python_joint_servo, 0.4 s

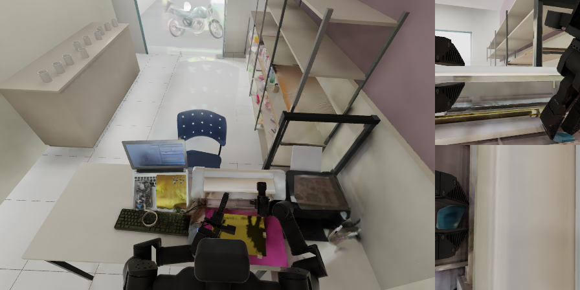R joints -24 -33 16 -100 -85 65 -54, 543 -244 118, 54 1 -84, 2 -100 0, 35. L joints -34 28 -82 -112 -57 63 -1, 510 -44 232, 95 -31 0, 0 0 -100, 25. Camera -83 18 1293, 69 0 -73, 3 -100 3
right.servo_j([-0.419, -0.584, 0.283, -1.750, -1.476, 1.141, -0.937])
right.gripper.move(0.035)
left.servo_j([-0.586, 0.486, -1.436, -1.962, -1.002, 1.092, -0.023])
left.gripper.move(0.025)

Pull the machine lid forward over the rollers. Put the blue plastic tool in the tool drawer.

right.servo_j([-0.411, -0.584, 0.295, -1.742, -1.455, 1.130, -0.916])
right.gripper.move(0.012)
left.servo_j([-0.538, 0.550, -1.499, -2.078, -1.085, 1.170, -0.053])
left.gripper.move(0.026)
